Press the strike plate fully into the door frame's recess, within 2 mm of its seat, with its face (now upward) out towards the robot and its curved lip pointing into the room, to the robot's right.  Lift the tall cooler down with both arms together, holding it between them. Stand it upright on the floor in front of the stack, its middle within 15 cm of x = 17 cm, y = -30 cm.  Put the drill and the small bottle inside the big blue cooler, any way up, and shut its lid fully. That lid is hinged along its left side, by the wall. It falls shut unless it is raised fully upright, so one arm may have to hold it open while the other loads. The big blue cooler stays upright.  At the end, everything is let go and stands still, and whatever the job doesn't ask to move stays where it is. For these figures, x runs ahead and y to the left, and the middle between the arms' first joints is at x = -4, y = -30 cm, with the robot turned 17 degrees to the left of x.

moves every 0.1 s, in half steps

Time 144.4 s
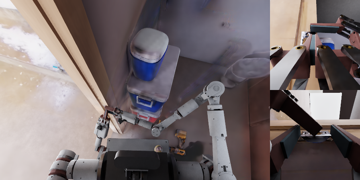C562 R453703325407499536502400500057e595657330 L457703323530426561590500456000e417778188

Re497484492 L503506511
L503506511e489508512
L505506513e489510512
L505506513
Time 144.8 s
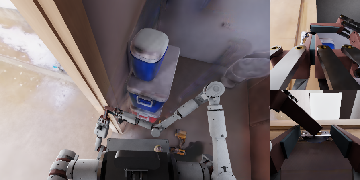C562 R453703325407499536502400500057e594655329 L457703323530426560590500456000e416778189

L505506513
L505504513
L505504513
L505506513
L505504513
L505504513
L505506513
L505504513
L505504513
L505506513
L505504513
L505504513
L505504513
R500500503499500499514 L505504513499500501490
R500500503499500499514 L505506513
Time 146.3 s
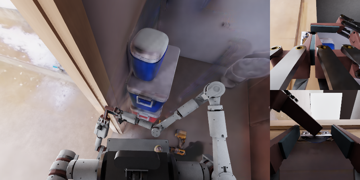C562 R453703325407499536501400500062e594655329 L457703323530426560590501456000e416778189

R503498503499500501511 L505504513
R501498501 L505504513
L505506513
L505504513
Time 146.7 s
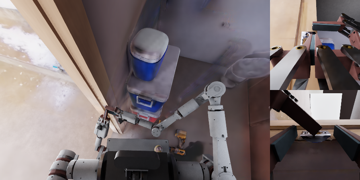C562 R454703325407499536501400500067e595655329 L457703323530426560590501456000e416778189

L505504513
L505506513
L505506513
L505504513
L505504513
L505506513
L505504513
L505504513
L505506513
L505504513
L505504513
L505506513
L505504513
L505504513
L505506515
L506506517
L506506517
L508506518
L506508520
L506508520
L508506518
L508506518
L506506520
L506506520
L506506520
L508506518
L506506517
L505506518
L506506520
L508506518
L508506518
L506506520
L506506520
L506504517
L505504513
L503504511
L503502508
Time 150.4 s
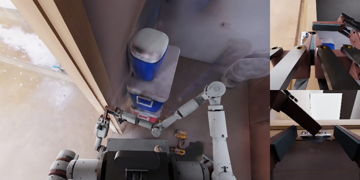C562 R454703325407499536501400500067e595655329 L457703323530426560590501456000e416778189

L503502508
L502504507
L502502504
hold
L501502501
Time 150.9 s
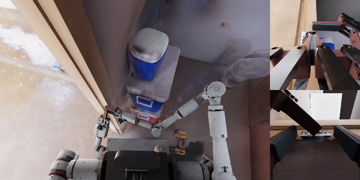C562 R454703325407499536501400500067e595655329 L457703323530426561590501457000e415778189

hold
L500502500
hold
L500502500
L500500497
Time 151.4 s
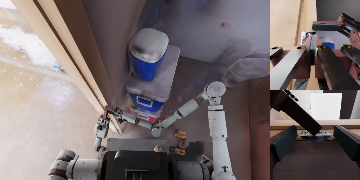C562 R454703325407499536501400500067e595655329 L457703323530427561590501457000e415778188

L500500497
L500500497
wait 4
L499500499
L498500496
L498500496
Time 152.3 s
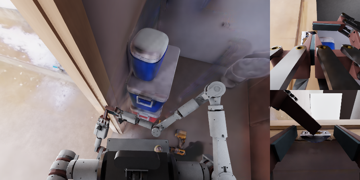C562 R454703325407499536501400500067e595655329 L456704322530428562590500457000e415777187

L498498496
L498498496
hold
hold
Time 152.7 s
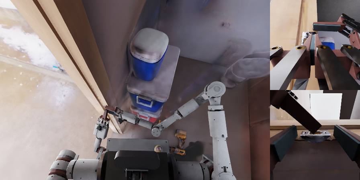C562 R454703325407499536501400500067e595655329 L456703322530428562590500457000e415776186

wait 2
L493504490e495494490
L475518465504500498500e485476467
L456530436508500500500e473458444
L448534421508500500500e467446433
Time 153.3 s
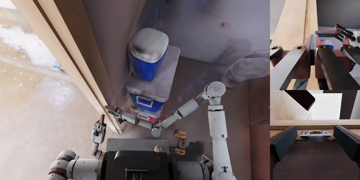C562 R454703325407499536501400500067e595655329 L449707311529424558590502457000e412771179

L451530424508500500500e470446441
L467520450e480464462
L488510483e491484483
L499504499
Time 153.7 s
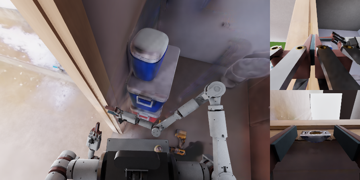C562 R454703325407499536501400500067e595655329 L444710303529423556590503457000e408763171

hold
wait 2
R499500499
R498500496500498500500
R498498493
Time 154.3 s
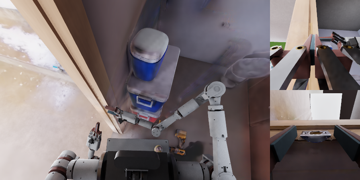C562 R454703325407499536501400500068e595655329 L444710303529423556590503457000e408763171

R498500493
R497500492
R498500493500496500500
R498500493
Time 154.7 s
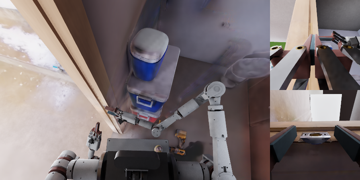C562 R453703324406499535501400500069e594655329 L444710303529423556590503457000e408763171

R500500494e493490496
R500500494e491488495
R498500493
R498502493
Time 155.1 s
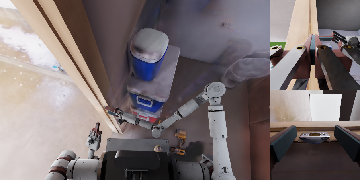C562 R453703324406499535502400500069e594654328 L444710303529423556590503457000e408763171

R498502493500496500500
R498500493
R498500496
R498500493
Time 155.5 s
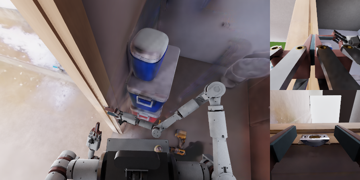C562 R453703322406498533502400500069e594654328 L444710303529423556590503457000e408763171

R498500493
R498500493
R498500496500498500460
R499500499500498500460
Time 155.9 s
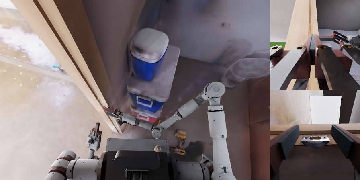C562 R453703321406499533501400500050e594654328 L444710303529423556590503457000e408763171

R500500500500500500460e496490496
R501500499500500500460e494490495
R500500497500498500476
R500500500500500500492
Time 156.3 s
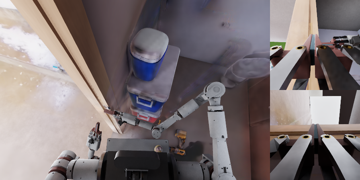C562 R453703321405498533502400500000e593653328 L444710303529423556590503457000e408763171

hold
hold
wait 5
R500502497506498497500e500494497
R498506490522490491500e495476487
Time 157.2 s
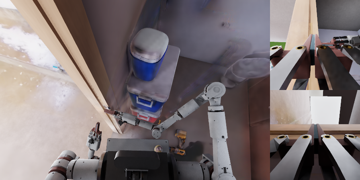C562 R453703321405499531500400496000e593650326 L444710303529423556590503457000e408763171

R499516480543484483500e489452473
R506528476563478477500e482434461
R516544477574472468500e481422447
R531560488582470462500e480414434
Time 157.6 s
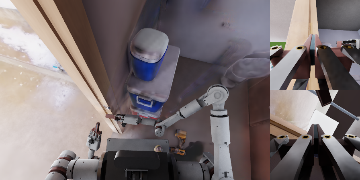C562 R455710315401508513486416447000e590637317 L444710303529423556590503457000e408763171

R547568503585470459500e475416427
R561574519582472456500e476420423
R572566535576474457500e479430423
R572554543564478461500e482444431
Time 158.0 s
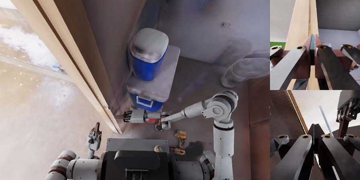C562 R468725318406535504483467407000e585621303 L444710303529423556590503457000e408763171

R562538539549484469500e486460445
R540522527529492481500e490476466
R514506511508496494500e495492487
hold
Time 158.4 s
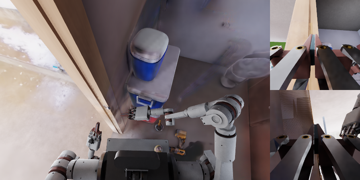C562 R475730322411545506486486402000e584616296 L444710303529423556590503457000e408764171

hold
hold
hold
R511490524506502503500e508498500
R544462588519506509500e541500509
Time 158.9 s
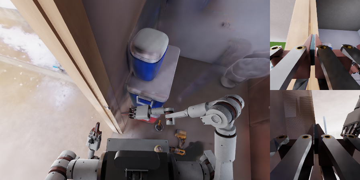C562 R477728327410543508486490401000e586616296 L444710303529423556590503457000e408764171

R594438657533512517500e583506520
R652432698544518517500e613514526
R701446700548520513500e628522524
R730468673547520506500e628528519
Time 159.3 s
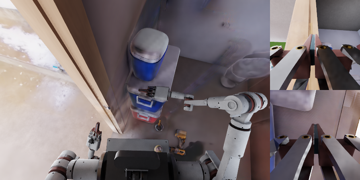C562 R512715366408526531475522406000e608619300 L444710303529423556590503457000e408764171

R732496627540518499500e616530508
R696508580528514496500e593528503
R624514540515510495500e557518498
R550508514504506498500e523508499
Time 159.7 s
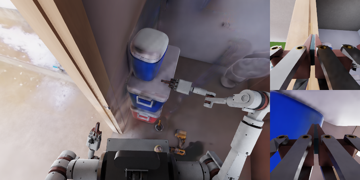C562 R546716381412521543467540414000e625624301 L444710303529423556590503457000e408764171

R507502501
hold
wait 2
R504500507503500500500e500502503
R509498528508500497500e496508510
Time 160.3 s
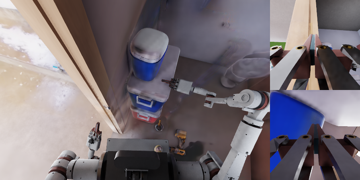C562 R547715383412520544467541415000e625625302 L444710303529423556590503457000e408764171

R517498552514500494500e491514519
R524496574520500491500e484520529
R528494590525498488500e480526536
R529490601531496485500e479534543
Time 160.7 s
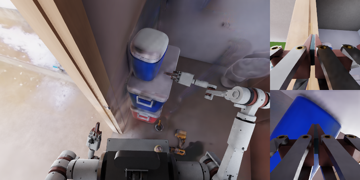C562 R552714400414519547471557423000e622629308 L444710303529423556590503457000e408764171

R527488608535496483500e476538546
R522486605539494482500e473544549
R513484600540490480500e472548548
R503482593539488479500e470552549
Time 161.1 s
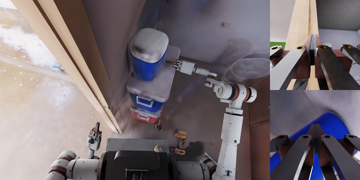C562 R557710423414517547485581443000e617639318 L444710303529423556590503457000e408764171

R490482581539486479500e469554545
R478480570540484480500e470556543
R469484556538482480500e471556539
R462486541533480482500e473554535
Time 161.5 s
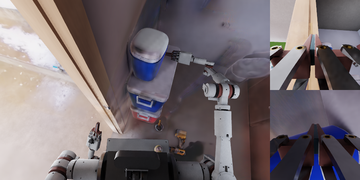C562 R552705437411517541504595469000e610650327 L444710303529423556590503457000e408764171

R458488530531482485500e475550529
R458492521526484486500e478544523
R462492514521486489500e482538519
R471494508517488494500e488530513
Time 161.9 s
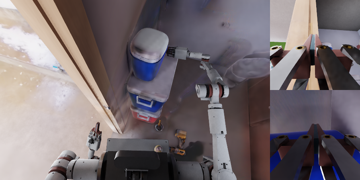C562 R544703441408519534516598489000e606659331 L444710303529423556590503457000e408764171

R482500502508492497500e493518507
R494502500e497504503
hold
hold
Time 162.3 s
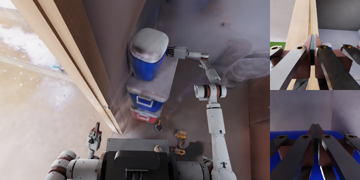C562 R542703441407519532517598492000e606661333 L444710303529423556590503457000e408764171

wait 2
L509502505e502506504
L535510524496502502500e501516517
L569518543489506506500e497528530
L601524554485510510500e496538543
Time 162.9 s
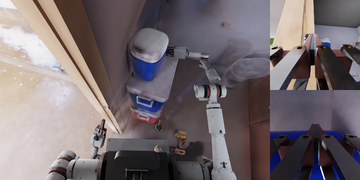C562 R542703441407519532517598492000e605661333 L454714310533428560589503454000e407768176

L629530555483512515500e496546554
L651534546485516519500e496548562
L664540530485518525500e495546567
L666540513487518529500e494542565
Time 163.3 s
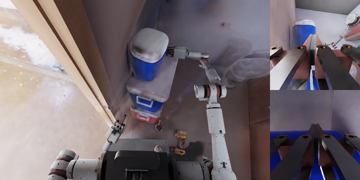C562 R542703441407519532517598492000e605661333 L487723319552443564582511443000e407778189

L657538497491518527500e495538564
L628536486495514526500e497530555
L599530483498512523500e498522542
L558518485499508513500e499512527
